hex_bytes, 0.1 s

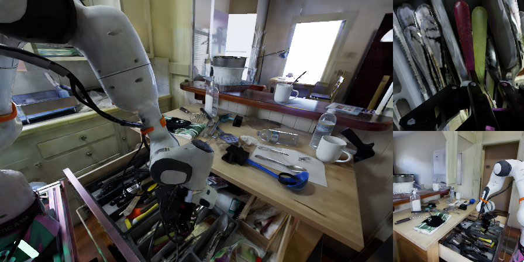R -49 572 352, -22 97 -10, -43 0 90, 17. Camera 415, 1 45 89, 100 -3 0

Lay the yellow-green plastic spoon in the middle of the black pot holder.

7FF8037FB800800800FED
